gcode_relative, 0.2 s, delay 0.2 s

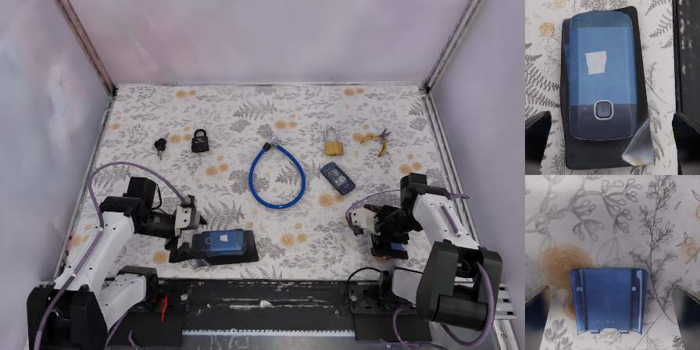R 151 -313 33, -1 33 -94, 100 1 -1, 84. L 129 168 108, 0 -87 -50, -100 -1 1, 84. Camera -176 -5 950, 50 2 -86, 1 -100 -2

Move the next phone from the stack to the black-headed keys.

T1 G91 G1 X-0.3 Y0.1 Z4.3 A0.0 B0.2 C0.0 S84.3
T2 G91 G1 X-0.1 Y-0.5 Z-7.7 A0.0 B0.3 C-0.1 S84.8
